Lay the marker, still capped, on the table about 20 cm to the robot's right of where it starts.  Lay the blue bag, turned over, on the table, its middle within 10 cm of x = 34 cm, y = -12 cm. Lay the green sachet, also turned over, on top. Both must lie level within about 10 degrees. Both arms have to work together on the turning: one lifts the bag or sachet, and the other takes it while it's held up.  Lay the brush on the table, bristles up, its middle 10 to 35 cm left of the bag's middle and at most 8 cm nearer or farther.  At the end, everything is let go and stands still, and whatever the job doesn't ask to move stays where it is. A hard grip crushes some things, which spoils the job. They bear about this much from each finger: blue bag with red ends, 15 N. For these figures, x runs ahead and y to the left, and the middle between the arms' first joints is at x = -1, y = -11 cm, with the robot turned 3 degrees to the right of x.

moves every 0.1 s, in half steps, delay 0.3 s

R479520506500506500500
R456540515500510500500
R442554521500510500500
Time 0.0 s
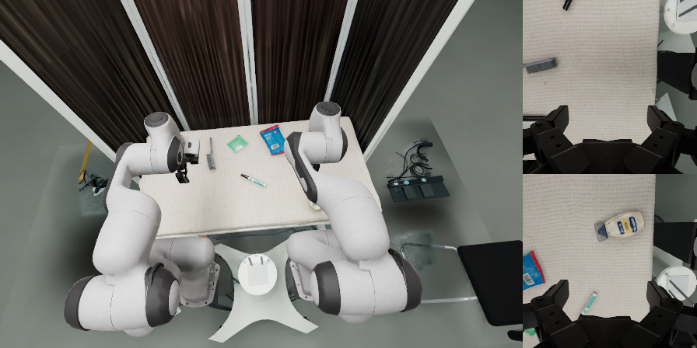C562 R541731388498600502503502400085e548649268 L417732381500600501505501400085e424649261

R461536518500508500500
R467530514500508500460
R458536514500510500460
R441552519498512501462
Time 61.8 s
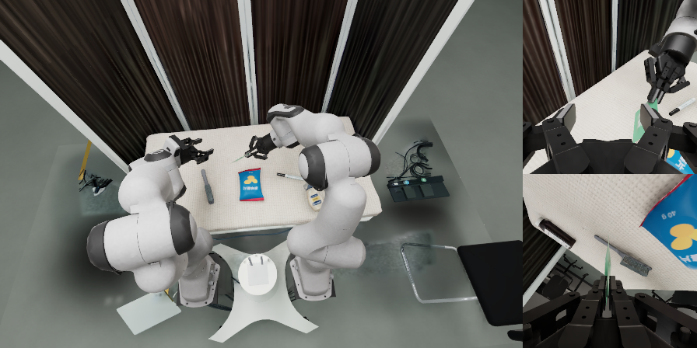C562 R473766422419556485546547425004e546652345 L431739418564542565571500430070e431641292

R521514467534486515496
R523514470533486513496
R523516470534488515496
R523516470534488515496
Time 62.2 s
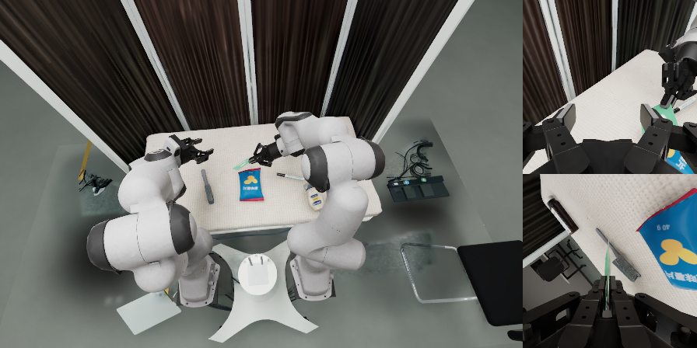C562 R478770415414550490547571447004e548650343 L431739419563543564571500430070e431641292

R522518469534486515496
R523518472533486513496
R521520471532486516496
R520524475527488513496
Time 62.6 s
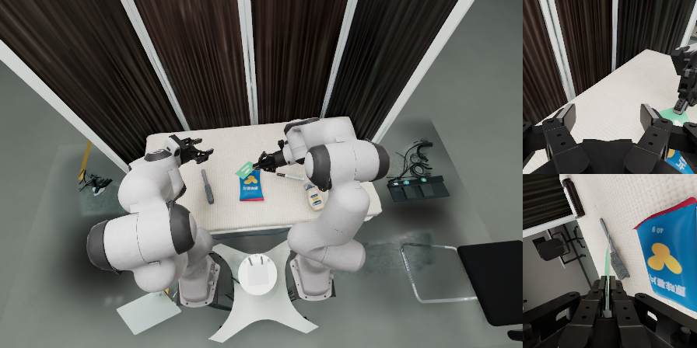C562 R483773408410543492544586472004e550651343 L431739419563543564571500430070e431641292

R515526481522492510496
R511522486516494506496
R505512490509496503496
R503512497
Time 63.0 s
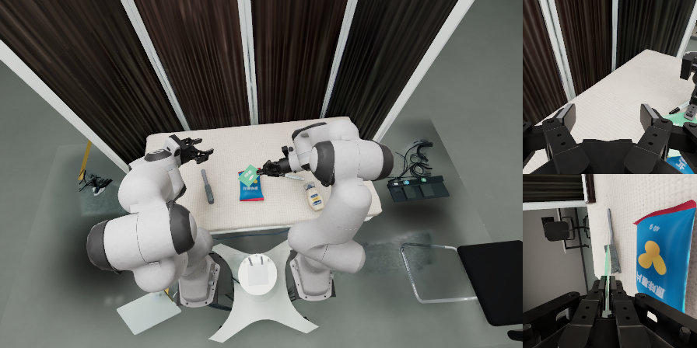C562 R487777403407536491537593495004e554652346 L431739419563543564571500430070e431641292

R502514499
R502518501502500501496
R502518501
R501516502
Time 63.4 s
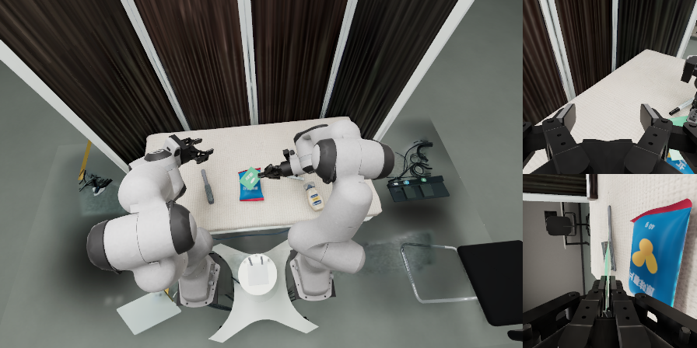C562 R488780401407535491535594502004e556654348 L431739419563543564571500430070e431641292

R501516502
R501510502
R501506502
hold
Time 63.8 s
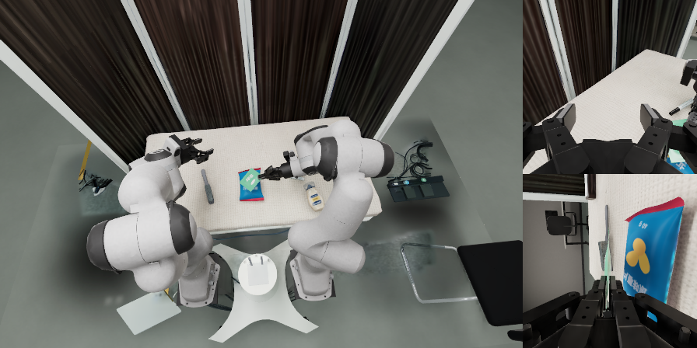C562 R488783401406534491534594503004e557656351 L431739419563543564571500430070e431641292

hold
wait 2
R502514499
R501522498
R501526498
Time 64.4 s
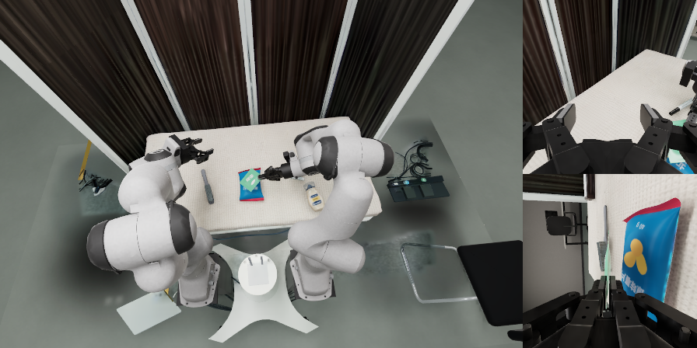C562 R488784401406534491534594503004e557657352 L431739419563543564571500430070e431641292

R500520500
R501514502
R500510500
R500512500
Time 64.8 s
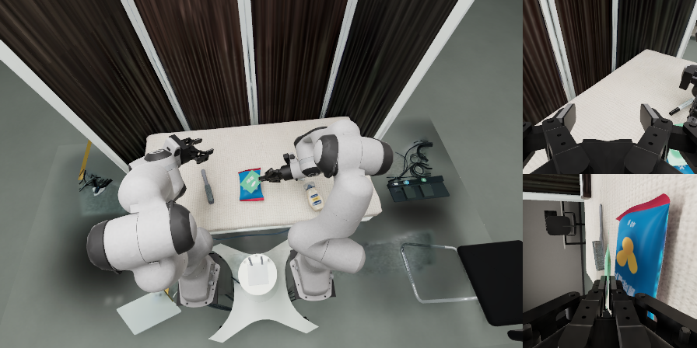C562 R489788400406534491534594502004e558659354 L431739419563543564571500430070e431641292

R500512500
R500516500
R501510502
R501506502
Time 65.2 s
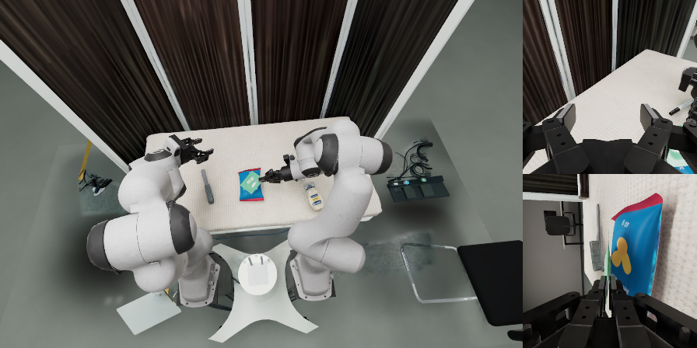C562 R489790400407534491534594503004e559660356 L431739419563543564571500430070e431641292

hold
hold
hold
R502506499500498500518
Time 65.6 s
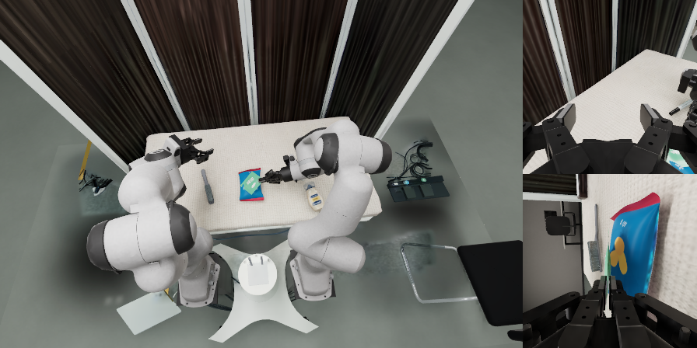C562 R489792400406534491534594503004e559662357 L431739419563543564571500430070e431641292

R504508501500498500518
R513514500500500500517
R517516501501500502508
R528510502
R537504504
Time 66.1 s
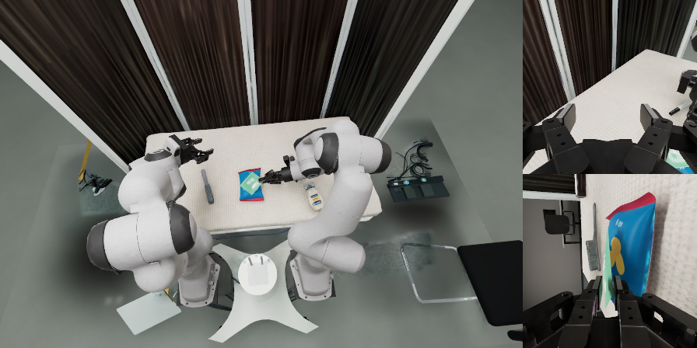C562 R489793400407535491534594503018e560662358 L431739419563543564571500430070e431641292

R545482505
R547466503
R547432503
R546412501
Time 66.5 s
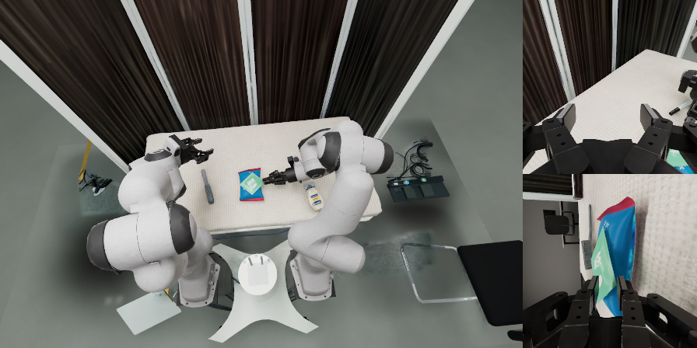C562 R496795401406534491534594503022e562663358 L431739419563543564571500430070e431641292

R541394498500500500540
R537390498500500500540
R520432496498500501540
R507474496498498501536
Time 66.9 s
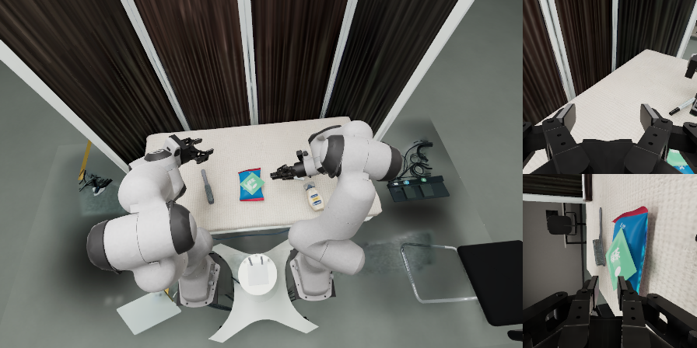C562 R505781403406534491534594504024e562656350 L431739419563543564571500430070e431641292

R498506494498498501527
R499504498498500501518
R502496501500500500509
hold
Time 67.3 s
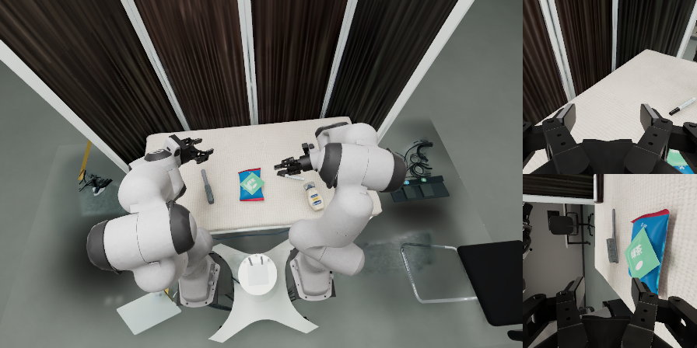C562 R509770402406534491534594503057e558649339 L431739419563543564571500430070e431641292

hold
hold
hold
hold
hold
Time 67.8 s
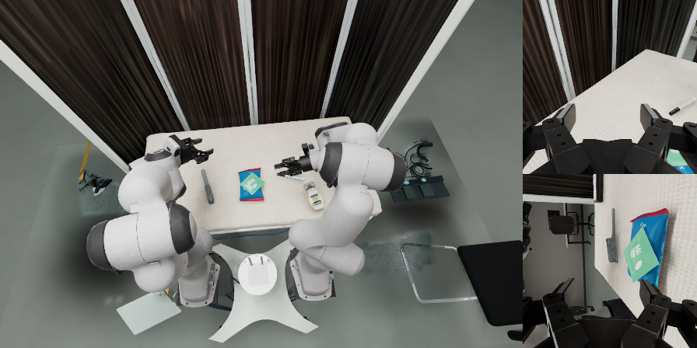C562 R509770402406534491534594503070e559650340 L431739419563543564571500430070e431641292

hold
hold
hold
hold
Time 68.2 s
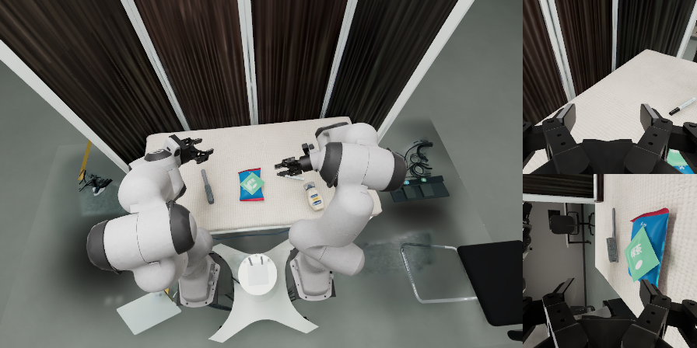C562 R509770402406534491534594503070e559650340 L431739419563543564571500430070e431641292

hold
hold
hold
hold
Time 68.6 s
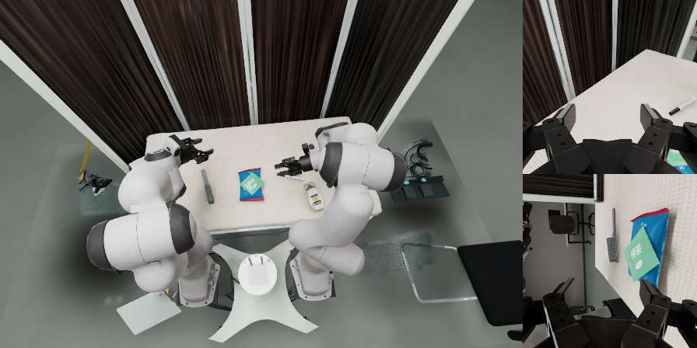C562 R509770402406534491534594503070e559650340 L431739419563543564571500430070e431641292

hold
hold
hold
hold
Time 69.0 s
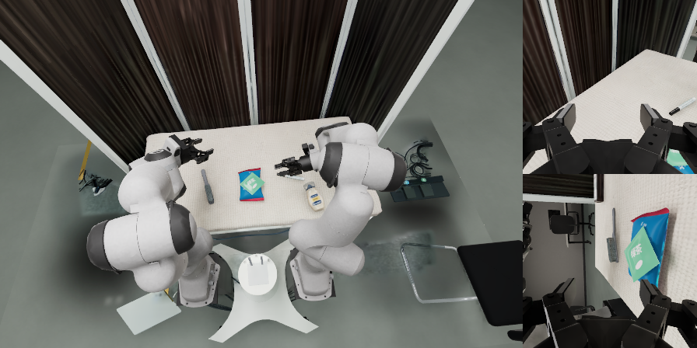C562 R509770402406534491534594503070e559650340 L431739419563543564571500430070e431641292

done
